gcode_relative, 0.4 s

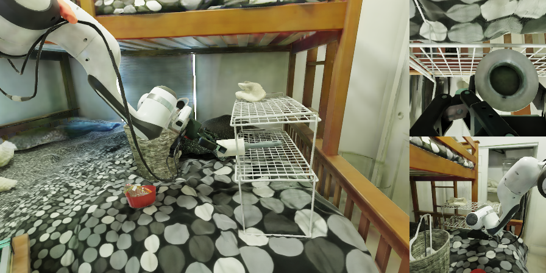R 740 95 218, 65 -58 -49, 67 74 1, 63. Camera 217 -492 503, 57 77 -29, 80 -60 -2

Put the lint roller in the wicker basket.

G91 G1 X-31.8 Y32.6 Z13.4 A4.1 B0.8 C-1.7 S22.5
